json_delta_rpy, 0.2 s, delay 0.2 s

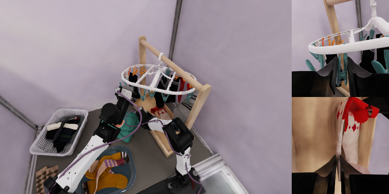R 427 -318 63, 59 -53 -61, 12 -68 72, 4. L 410 -155 468, 70 -64 32, -61 -77 -20, 17. Camera -59 -41 916, 63 -26 -73, -38 -92 0

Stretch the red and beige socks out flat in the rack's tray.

{"right": {"position": {"x": 0.2, "y": -0.6, "z": 1.8}, "rotation": {"roll": -0.3, "pitch": -0.1, "yaw": -0.1}, "grip": 0.00}, "left": {"grip": 0.14}}
